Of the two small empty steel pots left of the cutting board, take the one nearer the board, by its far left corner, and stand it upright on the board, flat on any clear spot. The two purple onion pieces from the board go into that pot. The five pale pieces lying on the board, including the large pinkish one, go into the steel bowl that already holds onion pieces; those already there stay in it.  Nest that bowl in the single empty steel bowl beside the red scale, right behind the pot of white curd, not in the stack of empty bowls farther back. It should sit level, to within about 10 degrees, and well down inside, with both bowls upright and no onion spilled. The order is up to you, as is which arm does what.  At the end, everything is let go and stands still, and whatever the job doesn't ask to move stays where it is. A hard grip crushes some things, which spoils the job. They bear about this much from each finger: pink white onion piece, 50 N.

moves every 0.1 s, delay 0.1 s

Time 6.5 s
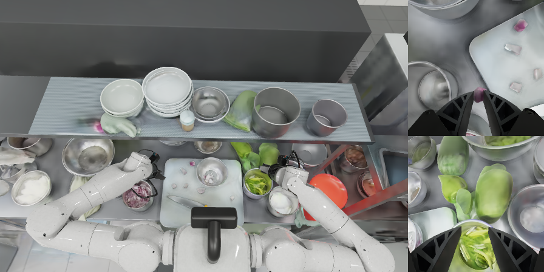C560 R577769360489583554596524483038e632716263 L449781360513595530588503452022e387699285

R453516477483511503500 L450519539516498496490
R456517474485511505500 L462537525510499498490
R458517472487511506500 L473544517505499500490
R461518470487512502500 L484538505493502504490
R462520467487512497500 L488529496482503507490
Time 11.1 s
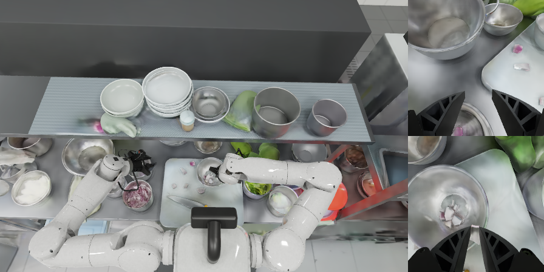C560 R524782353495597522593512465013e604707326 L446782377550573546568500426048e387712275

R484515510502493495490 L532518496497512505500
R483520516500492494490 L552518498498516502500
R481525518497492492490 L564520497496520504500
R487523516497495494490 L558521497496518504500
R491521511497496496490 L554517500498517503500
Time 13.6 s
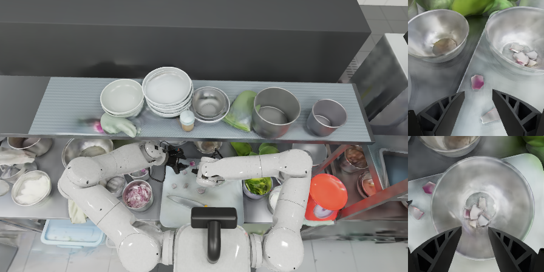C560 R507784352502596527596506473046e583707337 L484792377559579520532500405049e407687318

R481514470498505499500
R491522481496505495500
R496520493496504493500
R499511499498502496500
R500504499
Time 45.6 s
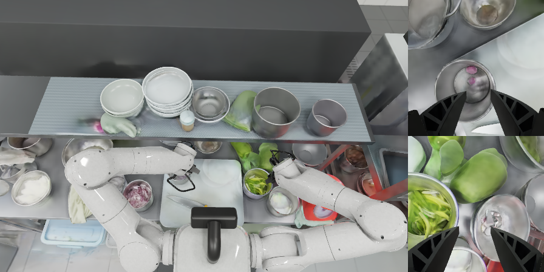C560 R591774356515592537585469542045e622673281 L483770363499596529589514456044e422664317

hold
hold
hold
hold
hold
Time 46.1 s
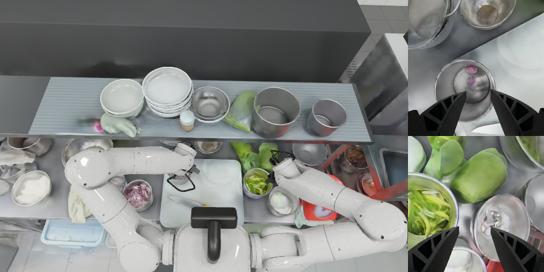C560 R591774356515592537585469542045e622673281 L483770363499596529589514456044e422664317

done
